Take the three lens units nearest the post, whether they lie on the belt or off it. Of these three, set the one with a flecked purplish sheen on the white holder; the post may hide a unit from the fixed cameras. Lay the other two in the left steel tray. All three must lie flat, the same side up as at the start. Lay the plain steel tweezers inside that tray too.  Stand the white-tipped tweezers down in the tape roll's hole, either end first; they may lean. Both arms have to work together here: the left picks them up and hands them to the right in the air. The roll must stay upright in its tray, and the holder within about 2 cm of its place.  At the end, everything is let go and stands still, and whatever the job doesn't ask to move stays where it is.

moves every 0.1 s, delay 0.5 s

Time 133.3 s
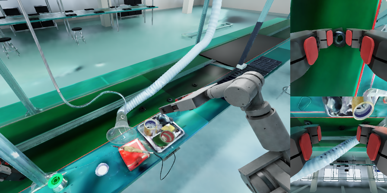C540 R535643399461574555419501441106e602609296 L339695330520595523572501431046e322566239 E500539

hold
L501500500500500500511
hold
hold
L500501500500500500514
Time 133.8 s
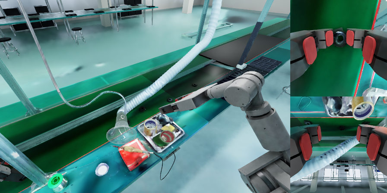C540 R535643399461574555419501441106e602609296 L339695330521595522572501431026e322566240 E500539

hold
hold
L499501500500500500511
L499500500
L500501499
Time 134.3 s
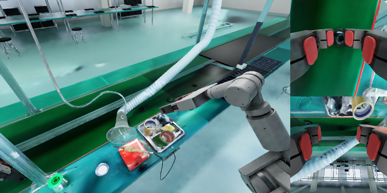C540 R535643399461574555419501441106e602609296 L339694330521595523572501431024e322566240 E500539

hold
L500500499500501500493
L500499500500501500493
L500497499500500500496
L500496499
L500496500
L500495500
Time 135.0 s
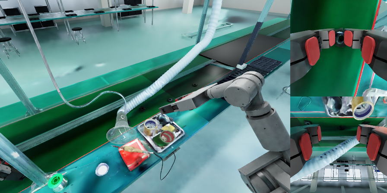C540 R535643399461574555419501441106e602609296 L339694331521595523572501431013e322566240 E500539

L500496500
hold
hold
hold
hold
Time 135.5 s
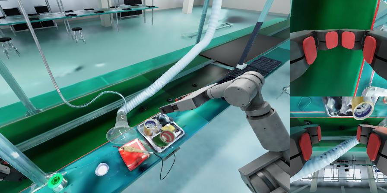C540 R535643399461574555419501441106e602609296 L339693330521595523572501431002e322566239 E500539

L500495499502499498540
L499489498505498497540
L498489498508495494540
L497491497511493491527
L497493497512493490527
L497495497512493489500
L498497499513492489510
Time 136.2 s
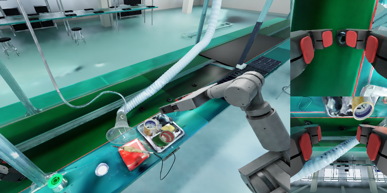C540 R535643399461574555419501441106e602609296 L339691329522594525573501431028e321565236 E500539

L497498501514491489500
L497498502516490488500
L497497503518490487500
L497499501521489487507
L500500502523488487505e521562475
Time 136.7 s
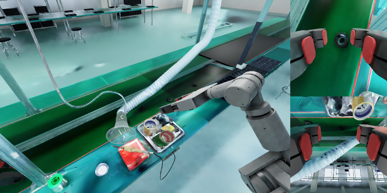C540 R535642399461574555419501441106e602609296 L339687327534582546579502439076e323563220 E500539

L498499505523487491500e530568477
L501498507523488494500
L501502503516491497506
L502504504510494499507
L501502502505497500500
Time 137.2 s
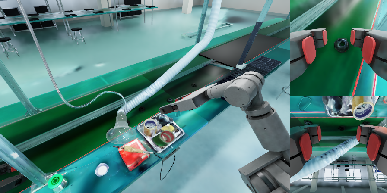C540 R535642399461574555419501441106e602609296 L338688327538554576589501455075e328578208 E500539

hold
L500500500500501500506
L499500500500500500508
hold
hold
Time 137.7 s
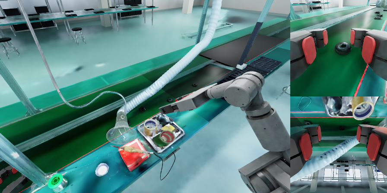C540 R535642399461574555419501441106e602609296 L339689328527526593595505471071e341604202 E500539

L500500500500501500505
L500500500500500500509
hold
hold
hold
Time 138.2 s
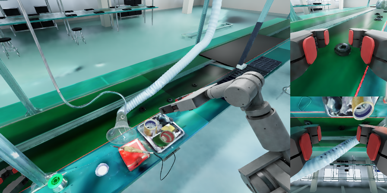C540 R535642399461574555419501441106e602609296 L339689329527525593595505471065e342605202 E500539

L500500500500500500510
hold
hold
hold
L500500500500500500507
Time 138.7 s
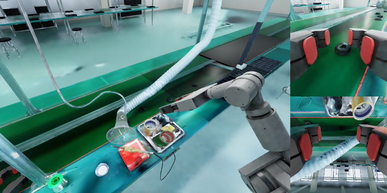C540 R535642399461574555419501441106e602609296 L339689329527525593596505471068e342605202 E500539

L500500500500500500508
hold
hold
L500500500500500500505
L500500500500500500509
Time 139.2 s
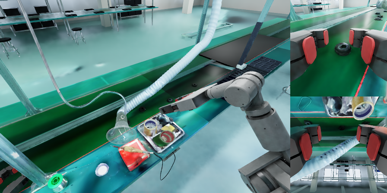C540 R535642399461574555419501441106e602609296 L339689329527525593596505471073e342605202 E500539

hold
hold
hold
L500500500500500500509
hold
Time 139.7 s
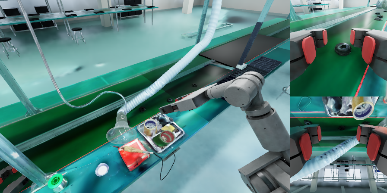C540 R535642399461574555419501441106e602609296 L339689329527525593596505471077e342605202 E500539

hold
hold
L500500500500500500506
L500500500500500500506
hold
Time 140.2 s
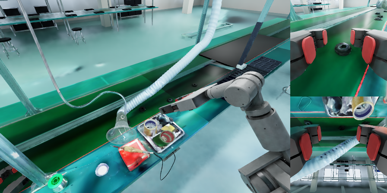C540 R535642399461574555419501441106e602609296 L339689329527525593596505471075e342605202 E500539

hold
L500500500500500500507
L500501500500500500508
hold
hold
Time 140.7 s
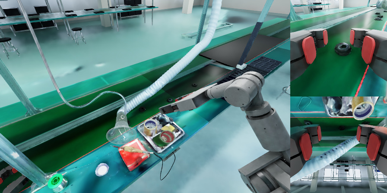C540 R535642399461574555419501441106e602609296 L339689329527525593596505471070e342605202 E500539

L500500500500500500505
L500500500500500500509
hold
hold
hold
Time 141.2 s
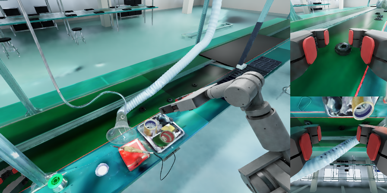C540 R535642399461574555419501441106e602609296 L339689329527525593596505471065e342605202 E500539

L500500500500500500507
hold
hold
hold
L500500500500500500507
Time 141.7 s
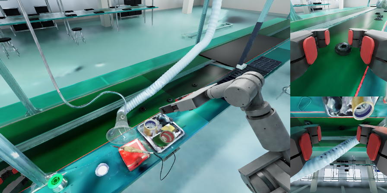C540 R535642399461574555419501441106e602609296 L339689329527525593596505471069e342605202 E500539

L500500500500500500505
hold
hold
L500500499500500500507
L500500500500500500508
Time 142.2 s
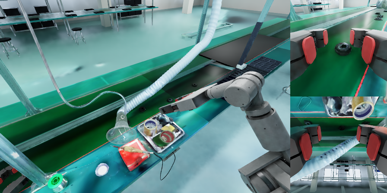C540 R535642399461574555419501441106e602609296 L338689329527525593596505471075e342605202 E500539

hold
hold
L500500500500500500505
L500500500500500500509
hold
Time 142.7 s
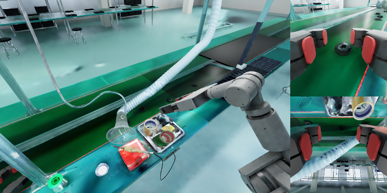C540 R535642399461574555419501441106e602609296 L339689329527525593596505471076e342605202 E500539

hold
hold
L500500500500500500509
hold
hold
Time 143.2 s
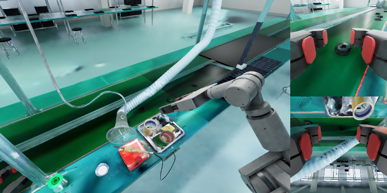C540 R535642399461574555419501441106e602609296 L339689329527525593596505471072e342605202 E500539

hold
L500500500500500500508
L500500500500500500508
hold
hold
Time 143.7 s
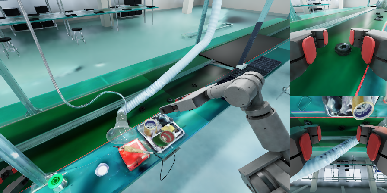C540 R535642399461574555419501441106e602609296 L339689329527525593596505471068e342605202 E500539

L500500500500500500505
L500500500500500500507
hold
hold
hold
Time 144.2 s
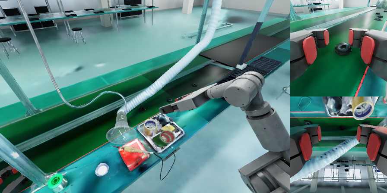C540 R535642399461574555419501441106e602609296 L339689329527525593596505471066e342605202 E500539

L500500500500500500510
L500500500500500500505
hold
hold
L500500500500500500508
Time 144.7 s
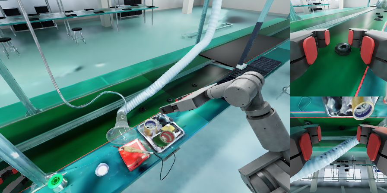C540 R535642399461574555419501441106e602609296 L339689329527525593596505471068e342605202 E500539

hold
hold
hold
L500500500500500500507
L500500500500500500507
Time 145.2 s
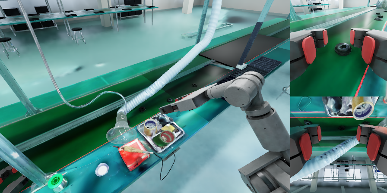C540 R535642399461574555419501441106e602609296 L339689329527525593596505471076e342605202 E500539

hold
hold
L500500500500500500506
L500500500500500500508
hold
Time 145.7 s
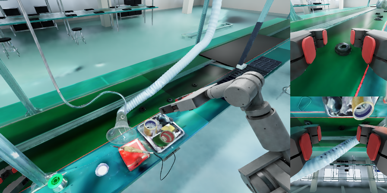C540 R535642399461574555419501441106e602609296 L339689329527525593596505471076e342605202 E500539

hold
hold
L500500500500500500507
L500500500500500500507
hold
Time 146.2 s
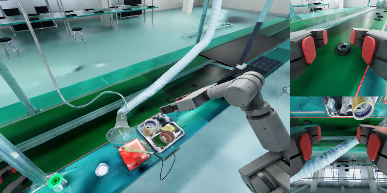C540 R535642399461574555419501441106e602609296 L339689329527525593596505471074e342605202 E500539

hold
L500500500500500500507
L500500500500500500508
hold
hold
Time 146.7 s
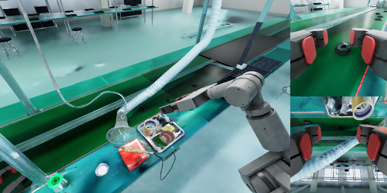C540 R535642399461574555419501441106e602609296 L339689329527525593596505471069e342605202 E500539

L500500500500500500505
L500500500500500500509
L501500499500502500512
L502500498500503500510
L502501499500502500500
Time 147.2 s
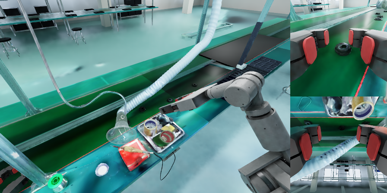C540 R535642399461574555419501441106e602609296 L339689329527525593596505471065e342605203 E500539

L502503499500502499500
L502503499500503499507
L502502499
L501502499
L501503499500502500500
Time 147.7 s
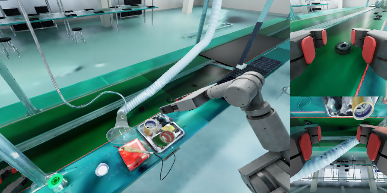C540 R535642399461574555419501441106e602609296 L339689328529525592595505469078e341605204 E500539

L502503499500503500507
L502502499500502500506
L501502500
L500504500
L500504500500501500506
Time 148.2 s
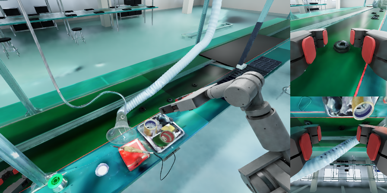C540 R535642399461574555419501441106e602609296 L339691328532525592594505466078e340607208 E500539

L501502500500501500508
L501501500
L500502499
L500502500500500500505
L500501500500500500507
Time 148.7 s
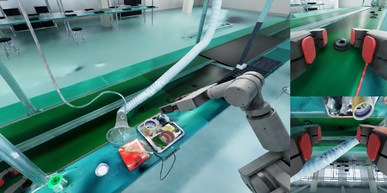C540 R535642399461574555419501441106e602609296 L340693328534525591593505464082e340609211 E500539

L500502499
L500502500
L500502500
L500502500500500500508
L500502500
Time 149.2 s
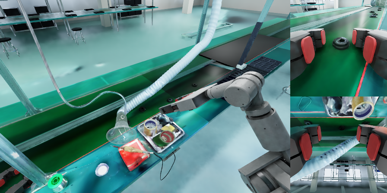C540 R535642399461574555419501441106e602609296 L340694328534525591593504464087e341610213 E500539

L501502499
L500501499
L500502499
L500503499
L500503499
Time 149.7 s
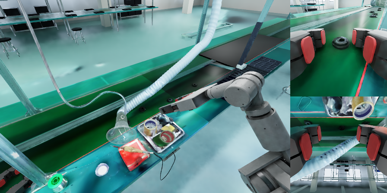C540 R535642399461574555419501441106e602609296 L340694328534524591593505464083e341611214 E500539

L500500500
hold
hold
L500500499
hold
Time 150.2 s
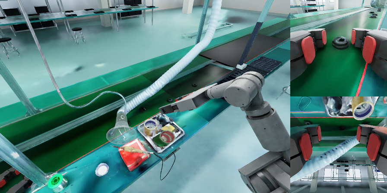C540 R535642399461574555419501441106e602609296 L340694328534523591593505464082e342612215 E500539

hold
hold
hold
hold
hold
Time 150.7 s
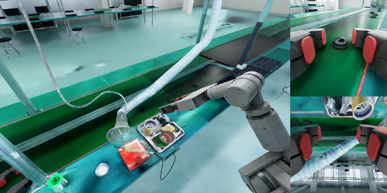C540 R535642399461574555419501441106e602609296 L340694328534524591593505464083e342612215 E500539

L500500500501500500485
L501501500501500501485
L500500501500500501485e500500498
L498501500500500500485
L498501501500500500485
L498500502500500501485
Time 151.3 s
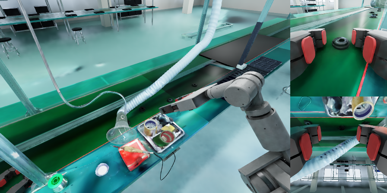C540 R535642399461574555419501441106e602609296 L340694328534524591593505464076e342612215 E500539

L497501501500500501485
L497501501500500500489
L499500501500500500490
L500499500500500501494
L500500500500500501491
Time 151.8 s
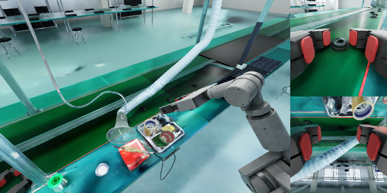C540 R535642399461574555419501441106e602609296 L340694329534523591593505464035e342613217 E500539

L499500500501500500495e500501502
L499499500501500500495
L500499501500500501495e500498496
hold
hold
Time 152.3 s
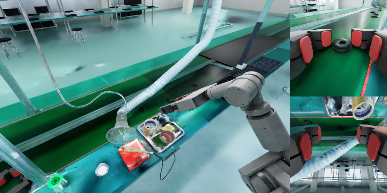C540 R535642399461574555419501441106e602609296 L339695329533524591593505464025e342613217 E500539

hold
hold
hold
L500499500
L500497500
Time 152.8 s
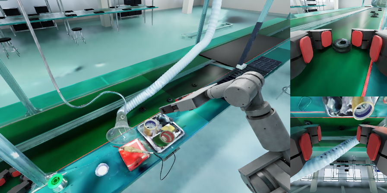C540 R535642399461574555419501441106e602609296 L339695329533524591593505464024e342613217 E500539

L500496498
L499495497
L498494495
L498495493
L499497495
L499497495
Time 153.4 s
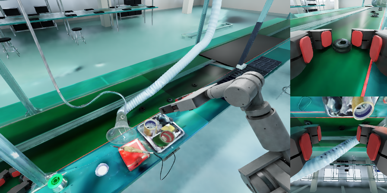C540 R535642399461574555419501441106e602609296 L339694328533524591593506465023e341612216 E500539

L498497493
L497498493
L498498495
L499498496
L499498496
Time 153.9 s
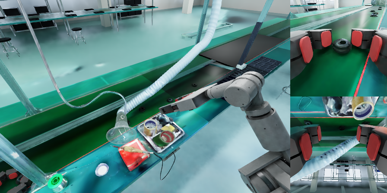C540 R535642399461574555419501441106e602609296 L338693325533525591593506464023e341610213 E500539

L498498496
L498498496
L499498497
L499498497
L499498496
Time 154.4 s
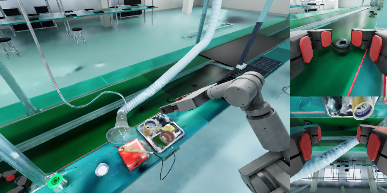C540 R535642399461574555419501441106e602609296 L337692322533525591593506464023e341610212 E500539

L499499496
L499499497
L499498498
L499498497
L498498496
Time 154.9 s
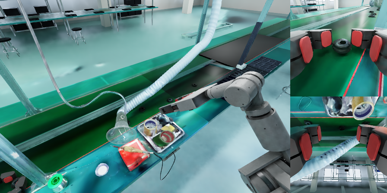C540 R535642399461574555419501441106e602609296 L336692320533525591593506464023e341610212 E500539

L498498497
L499499498
hold
hold
hold
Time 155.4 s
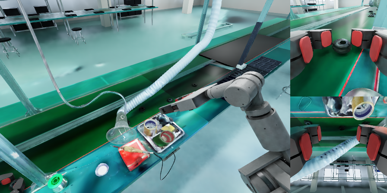C540 R535642399461574555419501441106e602609296 L335692318533525591593506464023e341610212 E500539

hold
L501492494500498499490
L501486489499496500490
L500487484498495501490
L499490480498494500490
L498492482499495500490
L497495485
